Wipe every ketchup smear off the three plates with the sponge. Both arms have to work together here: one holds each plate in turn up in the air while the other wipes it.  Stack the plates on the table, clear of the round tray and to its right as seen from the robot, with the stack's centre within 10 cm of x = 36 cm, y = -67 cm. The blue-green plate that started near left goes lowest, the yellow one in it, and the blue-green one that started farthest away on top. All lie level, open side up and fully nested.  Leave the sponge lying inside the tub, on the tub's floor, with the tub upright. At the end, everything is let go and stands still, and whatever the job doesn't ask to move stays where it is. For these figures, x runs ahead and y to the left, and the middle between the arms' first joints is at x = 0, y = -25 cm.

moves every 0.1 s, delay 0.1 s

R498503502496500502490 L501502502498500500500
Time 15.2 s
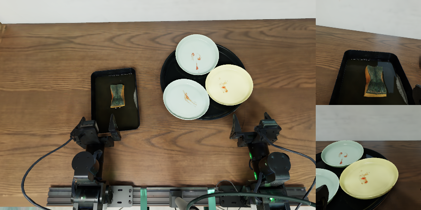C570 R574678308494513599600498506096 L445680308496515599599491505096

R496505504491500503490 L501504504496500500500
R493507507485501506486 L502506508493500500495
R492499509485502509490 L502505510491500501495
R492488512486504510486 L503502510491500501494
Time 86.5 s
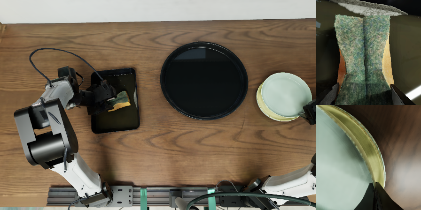C570 R629707313484594531547535419003 L450714333559579515526499403048

R496504498 L502505500
R498501499 L501501502
hold
hold
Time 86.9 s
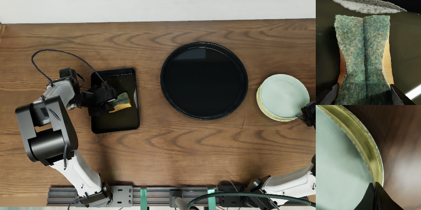C570 R628708312482593531545536418003 L450716332561578513525497403048

hold
hold
hold
R500500500500500500528 L500499501501500500526
R500499500500500500528 L500499501501500500526
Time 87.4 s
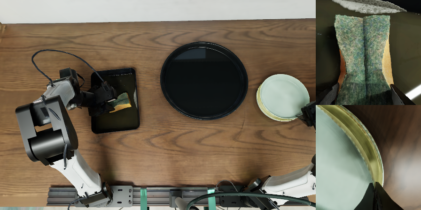C570 R628708312482593532544536418007 L451716332561578513524497403050

R501499500500500500517 L500499501501500500521
hold
hold
hold
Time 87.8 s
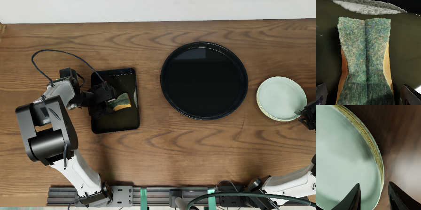C570 R628708312481593532544537418029 L451716332561578514524498403072

R501495500 L500496500
R501491499 L500492500
R503483498 L500483500
R506474499 L499474501
R510463502503500496500 L498464505
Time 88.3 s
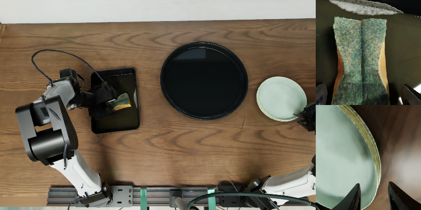C570 R626708310479593529543536417029 L451716331562578512524496403072

R512456504504499494500 L497457509505500502500
R513455503505499494537 L493457508505500502514
R513459500505498494537 L489460505505500502514
R513456496504498494540 L482457502505500502517
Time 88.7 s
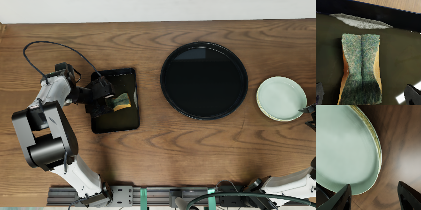C570 R627700309478593529541535416049 L451706331562578511524494403080

R514451494504497494530 L476451501505500502511
R514452496505497493517 L476453503507500503505
R514456498505497493500 L479458503508501503500
R509470500504497494500 L487471501506501503500
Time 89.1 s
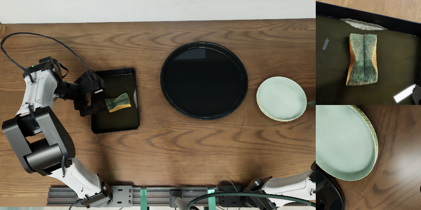C570 R630689306478593529540535416095 L445695330563577511525493404096

R507480503504497495500 L492482502505501503500
R504486503503497496500 L496488501504501503500
R504486503503498496500 L497489501503500502500
R504487503503498496500 L497489501503500502500
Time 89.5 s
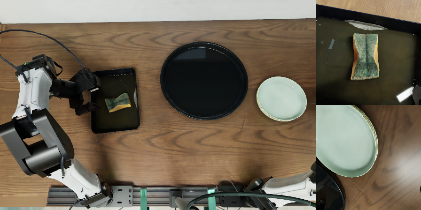C570 R631684305479593529541536416095 L443690331562577512524495403096

R504487503503498496500 L497489501503500502500
R503489503503499496500 L497490501503500502500
R502492502502499497500 L497493500
R500495500 L498497500
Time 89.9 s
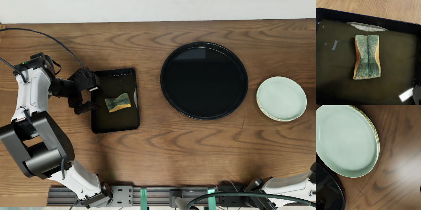C570 R632683305481593531543536417095 L443688331562577514524498403096

hold
hold
hold
hold
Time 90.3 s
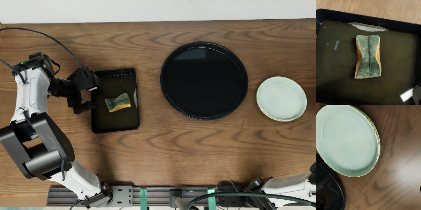C570 R632681306482593531544536418095 L443687331561578514524499403096

hold
hold
hold
hold
